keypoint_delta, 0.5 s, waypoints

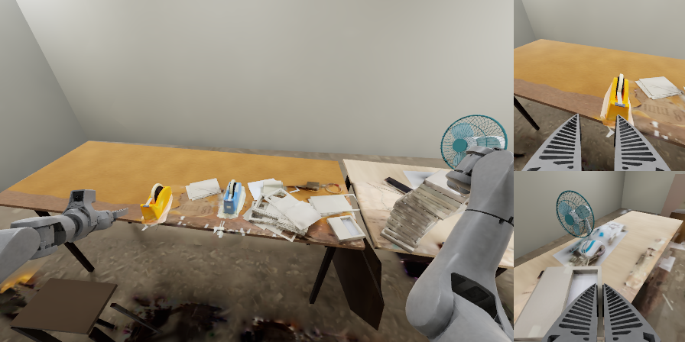R 697 435 499, 69 57 43, 53 0 -85, 8. L -525 593 545, -13 61 78, 99 0 16, 59. Base. Camera 758, 1 59 81, 100 -1 0

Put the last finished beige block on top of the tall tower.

R500500500486499522511499481 L500500500504500501496500499 B500500500
